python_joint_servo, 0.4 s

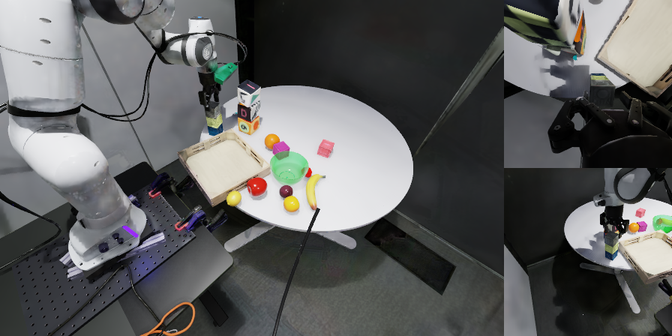R joints 10 26 15 -115 -10 139 -82, 551 244 160, -1 -2 -100, -91 -41 1, 78. Camera 55 -542 758, 46 48 -75, 73 -69 0
arm.servo_j([0.173, 0.445, 0.254, -2.007, -0.181, 2.421, -1.438])
arm.gripper.move(0.078)

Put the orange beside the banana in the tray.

arm.servo_j([0.073, 0.263, 0.253, -2.131, -0.086, 2.357, -1.453])
